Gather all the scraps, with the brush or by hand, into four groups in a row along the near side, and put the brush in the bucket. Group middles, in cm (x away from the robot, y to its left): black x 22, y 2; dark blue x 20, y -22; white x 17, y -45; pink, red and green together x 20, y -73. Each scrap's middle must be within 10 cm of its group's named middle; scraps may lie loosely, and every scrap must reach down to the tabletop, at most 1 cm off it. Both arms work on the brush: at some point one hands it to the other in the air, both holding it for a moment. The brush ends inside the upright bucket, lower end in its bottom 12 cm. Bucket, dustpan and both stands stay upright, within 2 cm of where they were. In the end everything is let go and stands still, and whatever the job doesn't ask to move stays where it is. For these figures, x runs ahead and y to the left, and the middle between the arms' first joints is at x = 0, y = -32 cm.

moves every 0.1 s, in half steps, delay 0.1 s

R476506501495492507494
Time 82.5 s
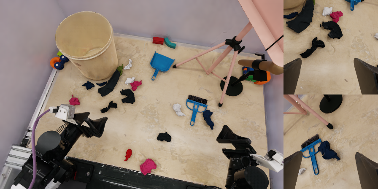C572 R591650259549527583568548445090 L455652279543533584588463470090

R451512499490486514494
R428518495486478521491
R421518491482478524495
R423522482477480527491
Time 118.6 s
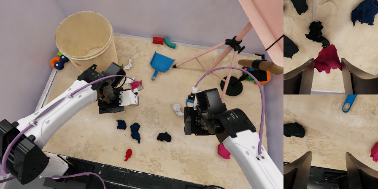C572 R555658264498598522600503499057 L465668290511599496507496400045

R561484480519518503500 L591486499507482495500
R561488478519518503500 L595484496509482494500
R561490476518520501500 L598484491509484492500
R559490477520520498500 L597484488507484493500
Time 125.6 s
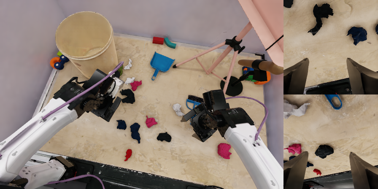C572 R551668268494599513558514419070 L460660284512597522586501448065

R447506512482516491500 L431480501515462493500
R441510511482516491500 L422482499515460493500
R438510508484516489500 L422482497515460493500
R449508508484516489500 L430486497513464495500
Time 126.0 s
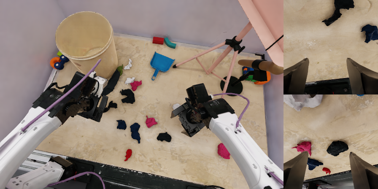C572 R541670272494599508555510417070 L449658282509596527594501465065

R442510507486514489500 L428490495513464495500
R440512505486514489500 L429496493514464497500
R454510503488512488500 L439500491512470498500
R445512500488510488500 L433500492512468498500
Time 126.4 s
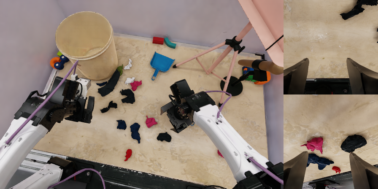C572 R529671275494600505553507415070 L438659279505595531598501482065

R449510500488510488500 L438498496514472497500
R463508497490510488500 L449500498512476498500
R468508494490510488500 L451498497512480498500
R482508489490510488500 L459494500512484498500
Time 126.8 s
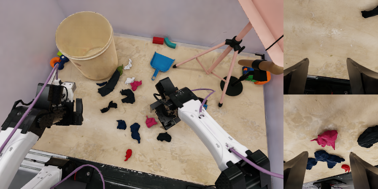C572 R519673277495600504552506415070 L428661276500594534600501497065

R484506493491508487500 L459494500512486498500
R492506491491506487500 L468492502512490500500
R498506488491506487500 L474490505512496500500
R504506489491506487500 L479490506510498500500
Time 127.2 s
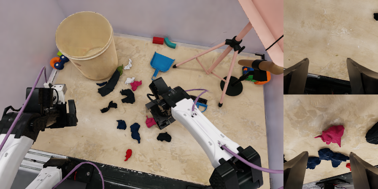C572 R514673278495600503550505414070 L423661274496593535600501507065

R504506489491506487500 L479490506510496498500
R504504489491504487500 L478490504510496500500
R502506487491504487500 L480490504510498498500
R504504487491504487500 L480490504510498500500
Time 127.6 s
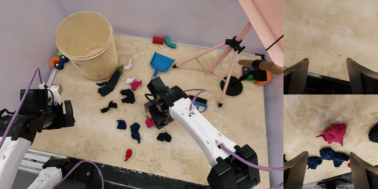C572 R513673278495600502550504413070 L420661274495593536599501510065

R506506489492504489500 L482490503508498500500
R510504488492504489500 L489492504508502500500
R512504488494504489500 L493492507506502501500
R512504488494504489500 L495492507506502499500
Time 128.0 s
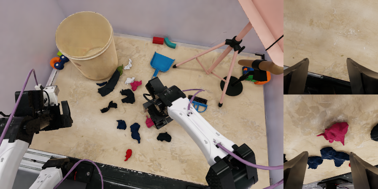C572 R512674278495600502549504413070 L418661273495593537599501512065

R512504488494502489500 L498492509506502499500
R510504490494502489500 L498492509506502499500
R508504490494502491500 L496492509506502501500
R507502493497502494500 L496492509506502501500
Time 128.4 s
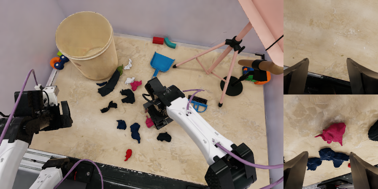C572 R513674278498600501549501413070 L418661273495593537599500512065

R505500495 L498492509506502501500
L499492506506502501500
L499494506
L499496504
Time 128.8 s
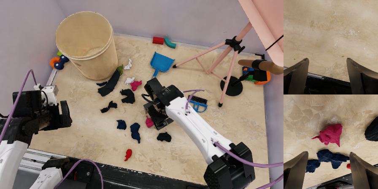C572 R513674277501600499548499412070 L417660274495592539599500511065

hold
hold
hold
hold
R494514499500498500512
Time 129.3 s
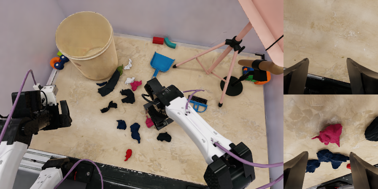C572 R514674277501600499548499412070 L417660274495592540599501511065

R487530498500498500512
R485546499500498500509
R487562498
R490568502500500500495
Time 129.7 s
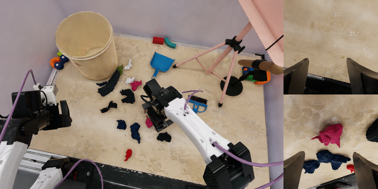C572 R512676276501600499549499413082 L417660274495592540599501511065

R493564505500502502495
R494552509502502502492
R494542509503502504492
R494530509502500502492
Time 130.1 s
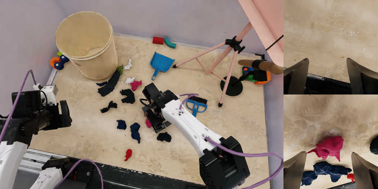C572 R512684276501600498549498413075 L417660274495592540599501511065

R495524507500500502492
R497518505500500502492
R496516503500500502492
R496514503500500502492
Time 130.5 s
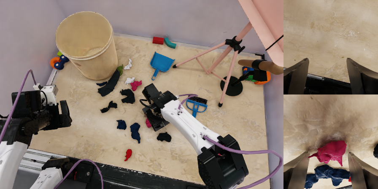C572 R512686276501600499549499413064 L417660274495592540599501511065

R498514500500500500492
R498512500498500500492
R500510500498500500492
R500506498498500500492
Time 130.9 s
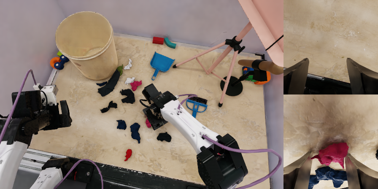C572 R512687277500600500549500413053 L417660274495592540599501511065

R500504498498500500492
R501504496498500500492
R502504498498500500492
R502504498498500500492
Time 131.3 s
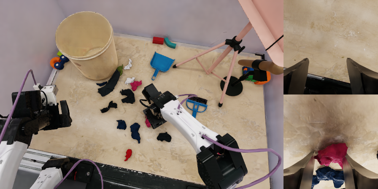C572 R511687277500600500549500413045 L417660274495592540599501511065

R502504498498500500495
R502504498498500500495
R501476496498500500506
R501448496
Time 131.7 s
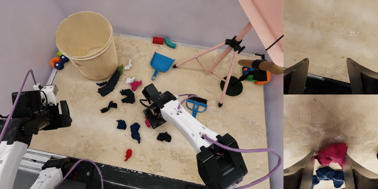C572 R511687277500600500549500413045 L417660274495592540599501511065

R501418496
R502390500
R500398502
R512390498502498502500
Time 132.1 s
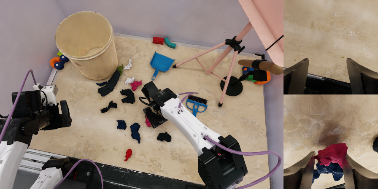C572 R511681277501600498549498413045 L417660274495592540599501511065

R525382491
R525382493505496503500
R546382495507494505500
R570394491507492505500
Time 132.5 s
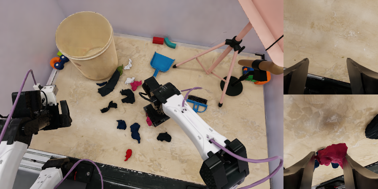C572 R513673277502600496549495413045 L417660274495592540599501511065

R588402489507490503500
R569418489507490503500
R574440482505488503500 L513502504498498498508
R577460479504486501500 L526504507497496496508
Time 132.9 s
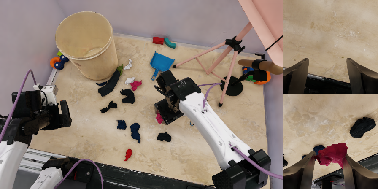C572 R524664278501600498550497413045 L417660274495592540599501511066

R592470478502486502500 L537506511495496497506
R570466491507488503500 L532502510
R567464497511488506500 L531500512500492498509
R566468495513486506500 L533500514500488498509
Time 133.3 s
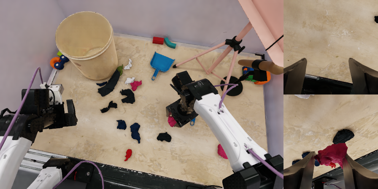C572 R536665275502600493552493415045 L422661275497593537599499510073

R578474493513486506500 L540502517498488498506
R589472495513486506500 L547504520498488498508
R591472497515486505500 L547504522500486498508
R580472495515484505500 L545504522500486498507
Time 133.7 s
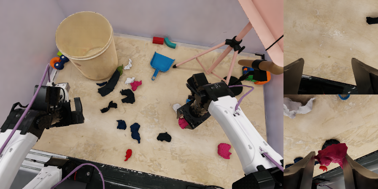C572 R548666273502600492555493417045 L428662276498594533599498512085

R580472491515484503500 L549504523500486500500
R582472491515484503500 L554504524500484500500
R576472492515486503500 L553504522500486500500
R579474489515486503500 L558506526502484500500
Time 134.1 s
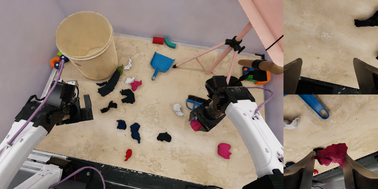C572 R562667270501600493557494418045 L436664279497595530599498515088

R581474487515486501500 L560508527502482502500
R571474486515486501500 L558506526502484502500
R574474484515486501500 L564508526503484504500
R576474481515486501500 L566508528505484503500
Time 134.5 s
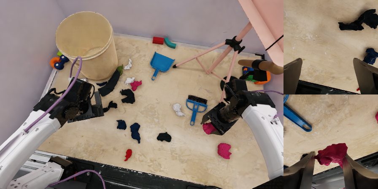C572 R574667267500600493559494420045 L445666282496596528598499519088

R568474483514486499500 L560506525505484503500
R574474480514488499500 L564510524505486503500
R573476478516486499500 L564510524505484503500
R565476479514488497500 L557508524505486503500
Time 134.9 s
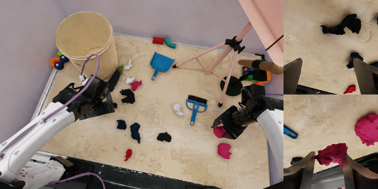C572 R585668263498600493561496421045 L455668285494596528597499523088

R573476478514490497500 L563510523505488503500
R575476478514488497500 L563510523505488505500
R568478481513490495500 L557506522505490505500
R573486478513490495500 L559510519505490505500
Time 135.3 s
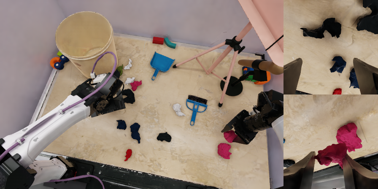C572 R596668258497600494562497422045 L466669289493596528596499526088

R573496478513490495500 L554510518505490505500
R569498479511490496500 L550508515503492507500
R564520484511492496500 L554510516503494507500
R555540489509490496500 L552512517502494508500
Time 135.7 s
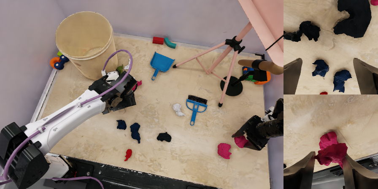C572 R606670254498600496562498422045 L477671293493595530596499528088

R542546494507490497500 L539510513502494508500
R531552502507492497500 L532512518500494510500
R522544510509494494500 L522512520500494510500
R517534515511494494500 L516510521500496510500
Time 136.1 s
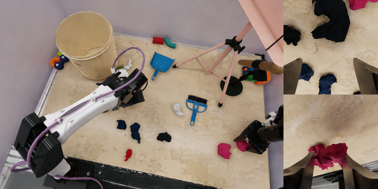C572 R611678250497600495564498423045 L485673298493595531595498530088

R515524515511496494500 L497508519500496510500
R516516517511496494500 L482506514498498511500
R513510516509498494500 L472502513498498511500
R511508514507498497500 L470502514498498511500
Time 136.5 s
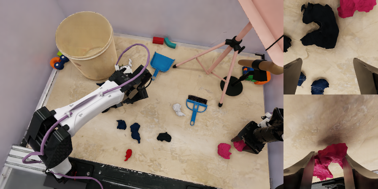C572 R611684251498600497565499424045 L488674302493595531595497531088

R510504512507498497500 L469504510498500511500
R508500511507498497536 L471504506498502511500
R508494511507498497536 L474504503496504511500
R508492511507498497528 L472504505498504511500
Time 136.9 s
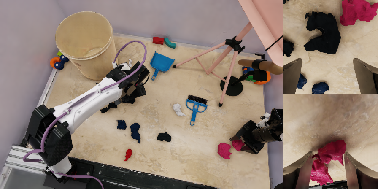C572 R612686251498600497565499424066 L486674304492595531594497533088

R508490511506498497500 L473504507498504511500
R508490509506498497500 L476504503498504509500
R508490509506498497500 L482504499498504509500
R508490509 L487504496498502509500
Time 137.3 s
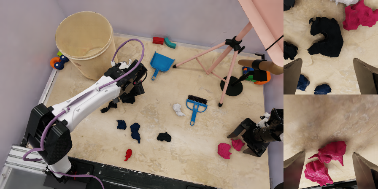C572 R612686251499600498565499424081 L484674306491595531595498533088

R507490507 L489504494498502509500
R505490507 L489504494498502509500
R505490507 L489502494498502509500
R505490507 L489502494498502509500
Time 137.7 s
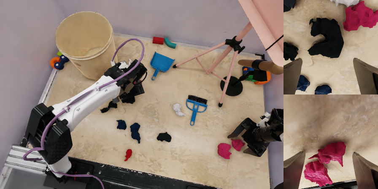C572 R612686251499600498566499425081 L484674306491595531595499532088

R503490506 L489500494499502506500
R503490506 L491500496
R503492504 L493500497
R503496504 L495500497
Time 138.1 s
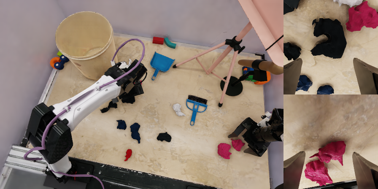C572 R613685252500600499566500425081 L483674306489595530595501532088

L497500496
hold
R497504496
R497504496
R497504496
R497504496
R497504496
R498504498
